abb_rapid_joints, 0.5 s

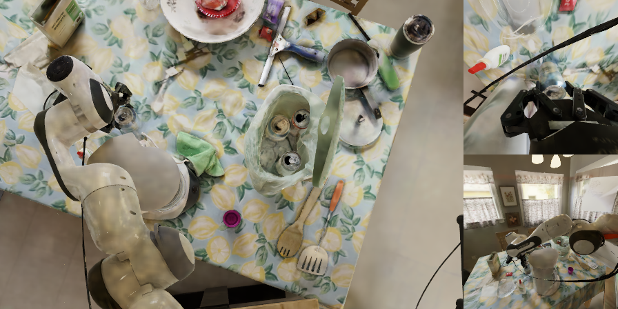R joints 23 63 -8 -54 -3 107 146, 710 198 129, -13 -21 -97, 82 -58 2, 66. Camera 367 -67 1544, 14 -2 -99, -10 -99 1
MoveAbsJ [22.7,62.9,-7.9,-54.3,-2.7,106.5,145.9], vmax, fine, tool0;
g_MoveTo 66.1;

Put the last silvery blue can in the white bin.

MoveAbsJ [20.5,55.6,-8.4,-60.2,-3.3,104.7,141.6], vmax, fine, tool0;
g_MoveTo 64.9;
